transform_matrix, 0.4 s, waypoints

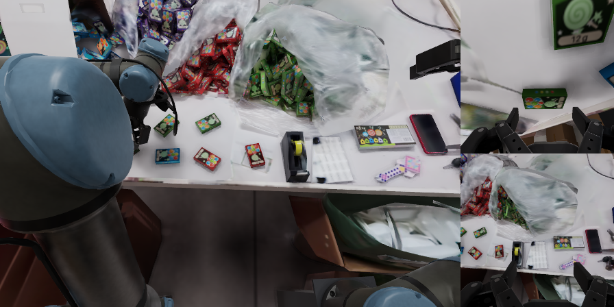R 378 -368 432, 47 -1 -88, -1 -100 1, 88. L 500 300 38, -38 43 -82, -75 -66 0, 87. Camera 75 5 747, 46 -4 -89, -5 -100 2
right matrix: 0.884 -0.011 0.467 0.378 -0.005 -1.000 -0.013 -0.368 0.467 0.009 -0.884 0.432; gripper: 0.088
left matrix: 0.541 -0.752 -0.376 0.500 -0.615 -0.659 0.433 0.300 -0.574 -0.003 -0.819 0.038; gripper: 0.087

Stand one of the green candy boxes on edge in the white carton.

left matrix: 0.541 -0.752 -0.377 0.494 -0.614 -0.659 0.434 0.306 -0.575 -0.004 -0.818 0.013; gripper: 0.088
